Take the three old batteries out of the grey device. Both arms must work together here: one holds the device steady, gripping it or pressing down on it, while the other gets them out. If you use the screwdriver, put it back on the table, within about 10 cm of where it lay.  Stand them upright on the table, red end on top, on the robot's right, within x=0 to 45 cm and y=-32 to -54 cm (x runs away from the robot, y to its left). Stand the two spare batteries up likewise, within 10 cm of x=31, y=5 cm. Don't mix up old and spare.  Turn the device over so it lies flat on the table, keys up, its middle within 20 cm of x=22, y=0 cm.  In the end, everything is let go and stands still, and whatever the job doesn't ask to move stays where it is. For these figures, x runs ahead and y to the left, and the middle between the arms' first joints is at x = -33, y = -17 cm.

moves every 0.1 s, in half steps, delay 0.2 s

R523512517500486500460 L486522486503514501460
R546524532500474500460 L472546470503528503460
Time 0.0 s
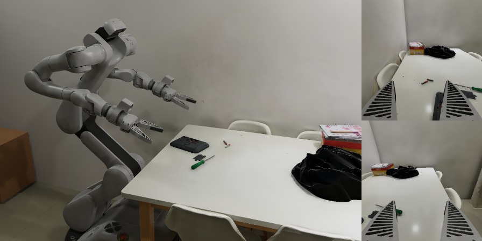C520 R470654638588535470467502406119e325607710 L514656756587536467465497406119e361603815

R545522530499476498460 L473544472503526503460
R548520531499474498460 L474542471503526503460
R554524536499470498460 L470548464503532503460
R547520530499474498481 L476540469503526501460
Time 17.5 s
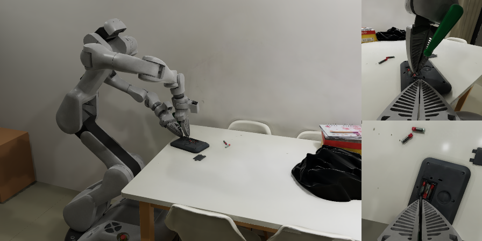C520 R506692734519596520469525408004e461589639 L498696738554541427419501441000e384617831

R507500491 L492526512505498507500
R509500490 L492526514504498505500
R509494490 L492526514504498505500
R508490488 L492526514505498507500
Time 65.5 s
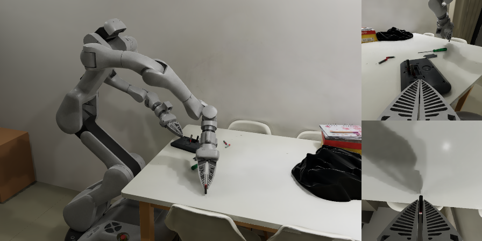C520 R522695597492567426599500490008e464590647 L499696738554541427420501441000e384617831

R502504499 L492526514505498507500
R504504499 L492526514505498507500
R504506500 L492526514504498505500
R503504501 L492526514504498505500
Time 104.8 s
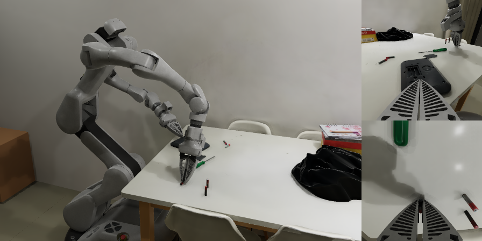C520 R500701620480592467586500448008e456580628 L499696738554541427419501441000e384617831

R500500500498500501516 L492526514505498507500
R500500500498500501515 L492526514504498505500
L492526514504498505500
L492526514504498505500
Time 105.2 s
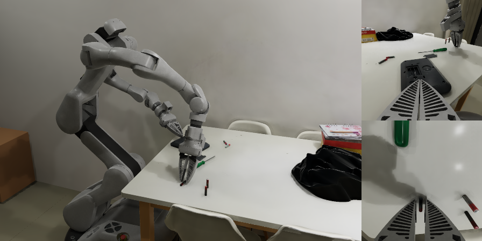C520 R500701620480592466586500449021e456580628 L499696738554541427419501441000e384617831

L492526512505498507500
L492526512505498507500
L492526514505498507500
L492526514505498507500
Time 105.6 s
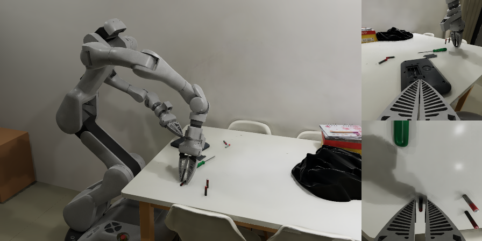C520 R500701620479592466586500449023e456580628 L499696738554541427419501441000e384617831

R499496498516500490500 L492526514505498507500
R499494496530500483500 L492526514504498505500
R500490494537500478500 L492526514504498505500
R501492497537502478500 L492526514504498505500
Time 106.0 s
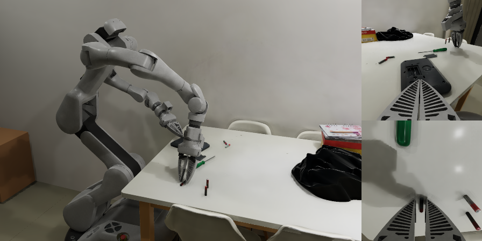C520 R499701620481593469586500449023e454579626 L499696738554541427419501441000e384617831

R503494497536502476500 L492526514505498507500
R504496492536502476500 L492526514505498507500
R502494495536502476500 L492526514505498507500
R500492496536500476500 L492526514505498507500
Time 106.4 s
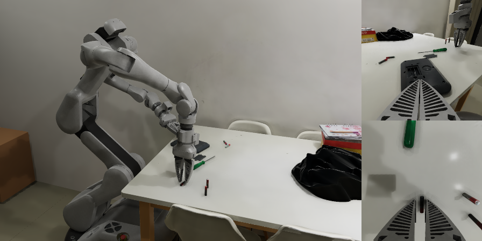C520 R499701620497600496586501449023e433576608 L499696738554541427419501441000e384617831

R499492498536500476500 L492526514505498507500
R500492496537502478500 L492526514504498505500
R499496492537502478500 L492526514504498505500
R497498492537502478500e437546498 L492526514505498507500
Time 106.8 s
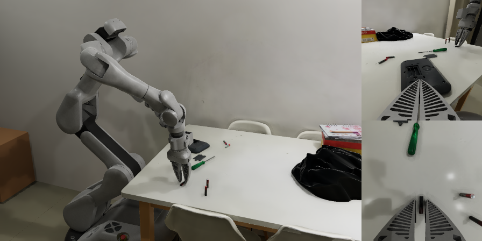C520 R499700620513597521586500449023e414579601 L499696738554541427420501441000e384617831

R495498493537502478500 L492526514505498507500
R487508494537502480500 L492526514505498507500
R490510495532500482500 L492526514505498507500
R492510495528500483500 L492526514504498505500
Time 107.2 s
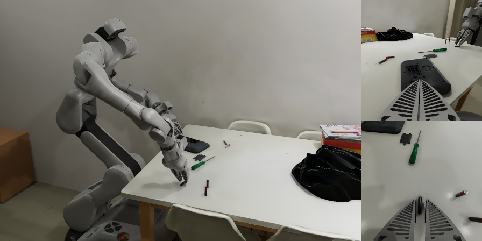C520 R500698619525587542586499449023e403586600 L499696738554541427420501441000e384617831

R496512500516500490500 L492526514504498505500
R492518501 L492526514505498507500
R501504504 L492526512505498507500
R506498500 L492526514505498507500
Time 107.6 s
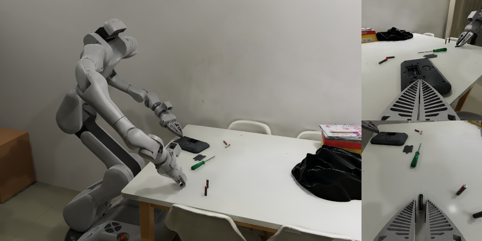C520 R498700618534575557586500448023e403594602 L499696738554541427419501441000e384617831

R506496500 L492526514504498505500
R506496500 L492526514504498505500
R506496500 L492526514505498507500
R506496500 L492526514505498507500
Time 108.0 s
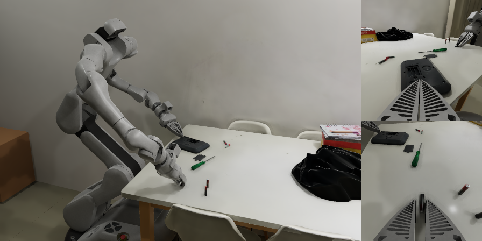C520 R498701618534575557586500449023e403595602 L499696738554541427420501441000e384617831

R506496500 L492526514505498507500
R504498500 L492526514505498507500
L492526514504498505500
L492526514504498505500
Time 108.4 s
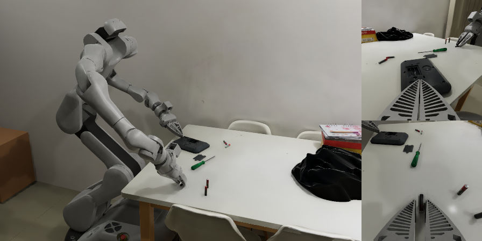C520 R498701618535575557586500448023e403595602 L499696738554541427420501441000e384617831

L492526514505498507500
L492526512505498507500
L492526512505498507500
L492526514504498505500
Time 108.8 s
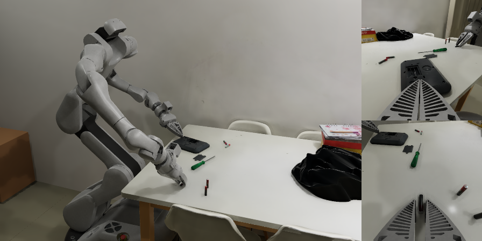C520 R498701618535575557586500448023e403595602 L499696738554541427420501441000e384617831

L492526514504498505500
R500500500500500500477 L492526514505498507500
R500500500500500500477 L492526514505498507500
R500500500500500500492 L492526514505498507500
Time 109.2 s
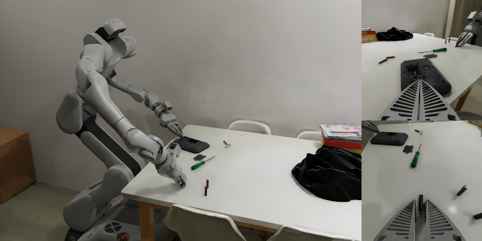C520 R498701618535574557586500448016e403595602 L499696738554541427420501441000e384617831

R500500500500500500493 L492526514504498505500
R500500500500500500493 L492526514504498505500
L492526514505498507500
L492526512505498507500
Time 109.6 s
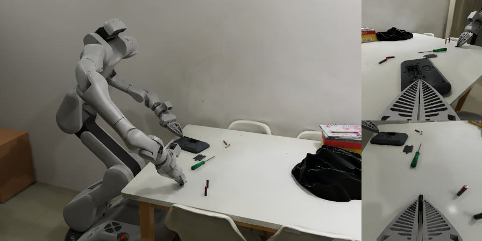C520 R498701618535574557586500448008e403595602 L499696738554541427420501441000e384617831

R500480500494498502493 L492526512505498507500
R499462498490496502493 L492526514505498507500
R506442498478492504493 L492526514504498505500
R508436497468490505493 L492526514504498505500
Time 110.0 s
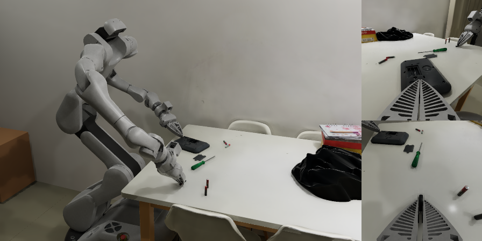C520 R498699618533576556586499449008e402593601 L499696738554541427420501441000e384617831

R524442502463488503493 L492526514505498507500
R529460504463488503493 L492526514505498507500
R531476508463486505493 L492526514505498507500
R529486510462486508493 L492526514504498505500
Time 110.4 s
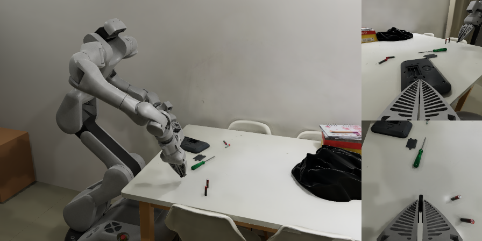C520 R499690618526588540590493457008e400583600 L499696738554541427420501441000e384617831

R529494510460486508493 L492526514504498505500
R530498512460486508493 L492526514505498507500
R530500512462484508493 L492526512505498507500
R528500511460484508493 L492526514505498507500
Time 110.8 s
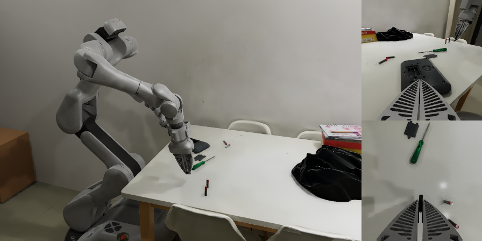C520 R505688619519597517594487467008e409577600 L499696738554541427420501441000e384617831

R528502511460484508493 L492526514504498505500
R530500512460484506493 L492526514504498505500
R529502510460484508493 L492526514505498507500
R526506512460484508493e595504555 L492526512505498507500
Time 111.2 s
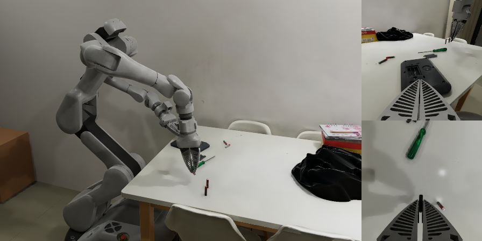C520 R511688621513599492597485480008e426572605 L499696738554541427420501441000e384617831

R526506512460486508493e592510564 L492526514505498507500
R525506514463486509493 L492526514505498507500
R528504511461486510493 L492526514504498505500
R529502510460486508493 L492526514504498505500
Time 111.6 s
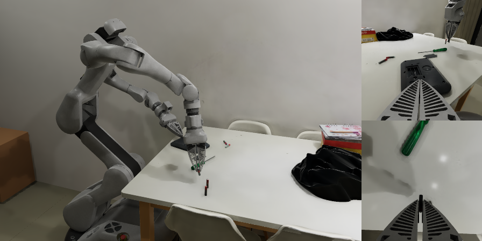C520 R517689623510594468599487494008e444572616 L499696738554541427420501441000e384617831

R529502515460484506493 L492526514505498507500
R529502515460484508493 L492526512505498507500
R532504516460486508493 L492526514505498507500
R534504517462486508493 L492526514504498505500
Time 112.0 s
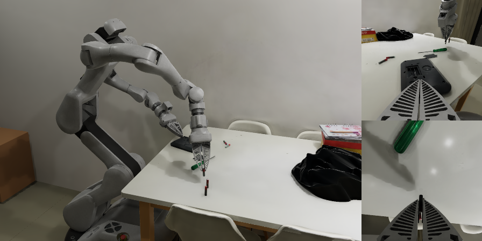C520 R522689624509583444600493506008e459575633 L499696738554541427420501441000e384617831

R523514517474488505493 L492526514504498505500
R514522516486492503493 L492526514505498507500
R504520505490496502493e508522540 L492526512505498507500
R501514502494498500493e505510532 L492526512505498507500
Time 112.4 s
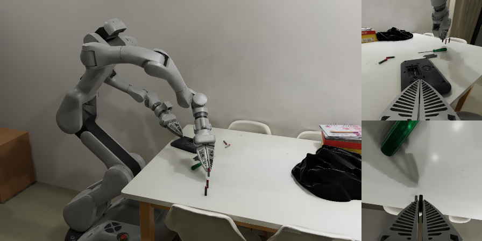C520 R527691626511569429599499514008e467582650 L499696738554541427420501441000e384617831

R507510506 L492526514504498505500
R504510500 L492526514504498505500
R499512498 L492526514505498507500
R499510496 L492526514505498507500
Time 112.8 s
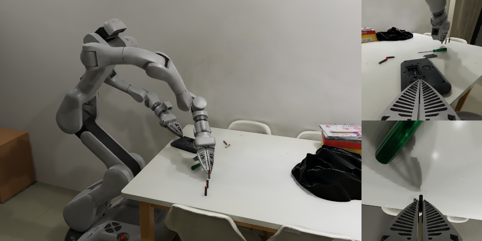C520 R528694627512567427599500516008e467585655 L499696738554541427420501441000e384617831

R500506496 L492526514505498507500
R501504497 L492526514505498507500
R501504497 L492526514505498507500
R501504497 L492526514504498505500
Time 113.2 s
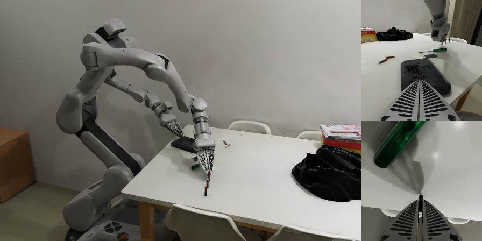C520 R528696627512567427599500515008e467586656 L499696738554541427420501441000e384617831

R502502495 L492526514504498505500
R503500497 L492526514504498505500
R503498497 L492526512505498507500
R503498497 L492526512505498507500
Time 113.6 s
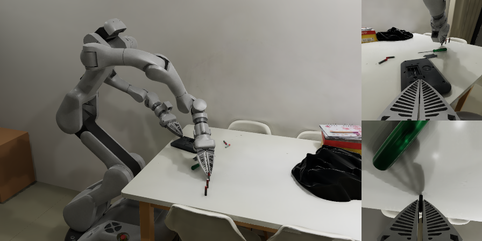C520 R528697627511567427599500515008e467587656 L499696738554541427420501441000e384617831

R502498495 L492526514505498507500
L492526514505498507500
L492526514505498507500
L492526514504498505500
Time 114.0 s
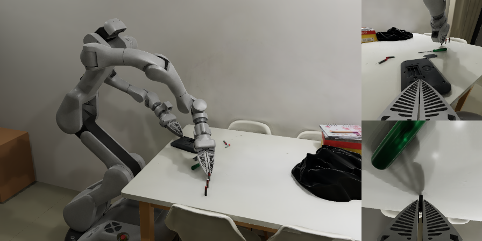C520 R528696627512567427599500516008e467587656 L499696738554541427420501441000e384617831

R500500500500500500518 L495510508504498505500
R500500500500500500518 L497494503504498505500
R500500500500500500515 L505488485504488505500
L516484468503476501500
R497488510 L518490455501466502500
R496476518 L521498454501460502500
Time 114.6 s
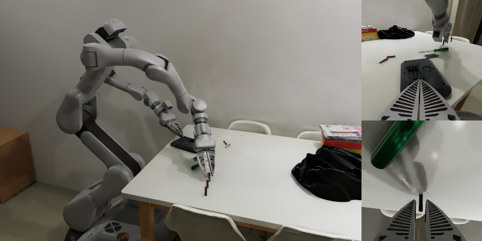C520 R528696627512567427599500516023e467587656 L499694736557544431423500437000e382617829

R497460527 L523502459498462501500
R495452527 L525504465498466501500
R501444536504504499500 L515512484500480500500
R506440545510506498500 L507516502501492502500
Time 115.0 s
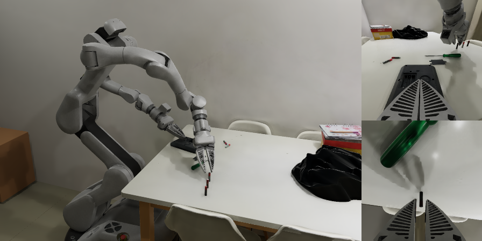C520 R527692630512567427599500516023e468583657 L502694725572544446440500420000e376622817

R507456531508504497500 L505512507
R514480538515508494500e502472506 L502508506
R518498560525514493500e501484504 L498510507
R529494549521510492500 L498510507
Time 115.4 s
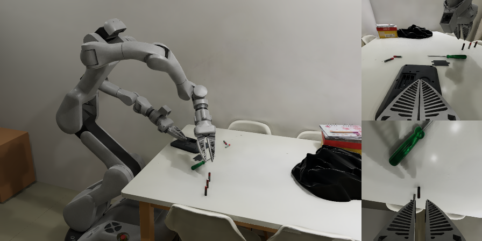C520 R528683636511570429599498514023e469576658 L504695724575544450444500417000e375624812

R523498545521512494500 L497512510
R524504559530514493500 L495514510
R519504546523512494500 L495514510
R518504542521512494500 L492516512
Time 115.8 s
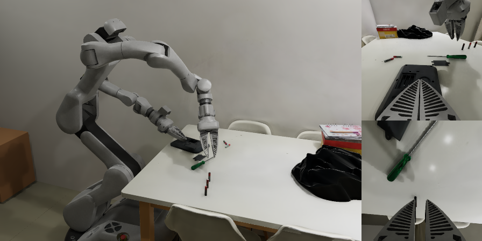C520 R533683649509581442600492504023e469574658 L504696724575543450444500417000e375624812

R522506560528514494500 L488516513
R519506546521512494500 L488516513
R517506545521512494500 L484516514
R521506563530514493500 L481516518
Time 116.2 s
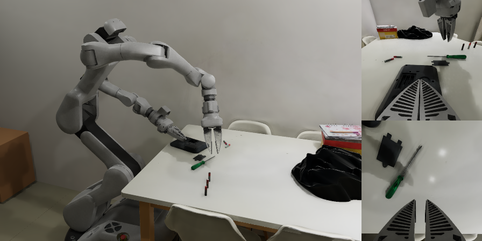C520 R537684659508589456599488494023e469576656 L503696724575543450444500417000e374624813

R518504544521512494500 L485516516
R516506543521514494500 L477516519
R521508563530516493500 L468516523
R516506543522512496500 L471516519
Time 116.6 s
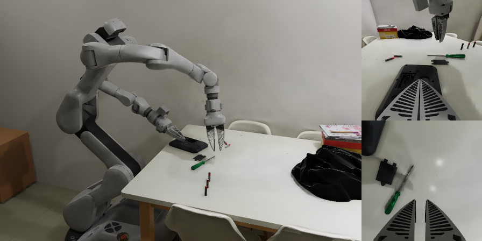C520 R541685669510595470598485484023e468579655 L501696725575543450444500417000e373622814

R515508541522512496500 L470516522
R523506562530514493500 L466516523
R517506545521512494500 L472516521
R515508546522512496500 L470516522
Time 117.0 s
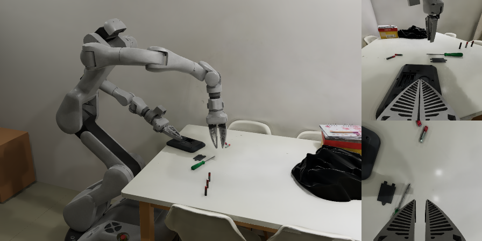C520 R546685680512598486595485473023e468582655 L497696727575543450444500417000e371618815

R520506561528514494500 L466516523
R517506545521512494500 L472516521
R515510546522512496500 L470516522
R518508561528514496500 L467516525
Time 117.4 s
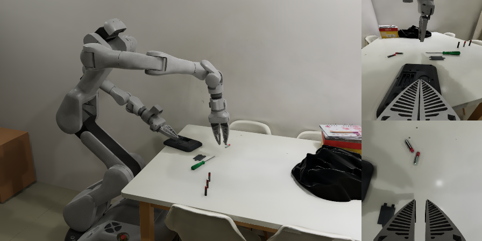C520 R550686691516599501592485463023e467587654 L492696729575543450444500417000e369614817

R515508546522512496500 L472516521
R515510546522512496500 L475516520
R521506563530514493500 L475516520
R514508548522510496500 L481516518
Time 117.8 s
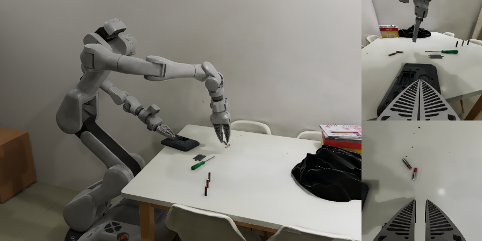C520 R554686701521597516588489454023e466592653 L488696732575543450444500417000e367610818

R511512547522510496500 L488512513
R520504561528514494500 L492510512
R514508548522512496500 L493508511
R506520538516508498500 L495504510
